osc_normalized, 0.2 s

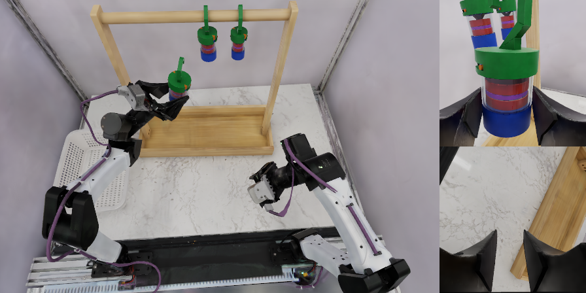R 177 -150 243, 4 74 -67, 76 41 50, 33. L 414 62 405, 43 -80 42, -85 -52 -12, 56. Camera -105 -36 965, 50 -2 -87, -6 -100 -1

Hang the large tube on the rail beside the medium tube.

[0.000, 0.000, 0.000, 0.000, 0.000, 0.000, 0.23, 0.074, 0.050, 0.216, -0.082, -0.035, 0.100, 0.63]
